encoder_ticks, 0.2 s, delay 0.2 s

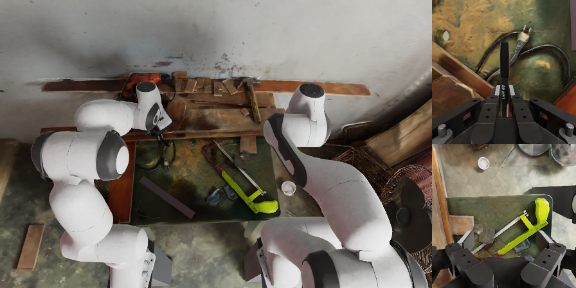R joints -1 -41 0 -153 1 114 46, 338 -309 311, 2 1 -100, -100 4 -2, 85. L joints -4 12 -6 -130 3 140 80, 523 213 123, -3 2 -100, -68 73 3, 10. Camera -168 -15 1196, 51 -3 -86, -4 -100 2
2036,1587,2049,311,2056,3339,2571,85,2000,2184,1982,574,2086,3639,2954,10

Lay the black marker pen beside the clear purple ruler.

2036,1587,2049,311,2056,3339,2571,85,1976,2079,1963,398,2071,3724,2874,0
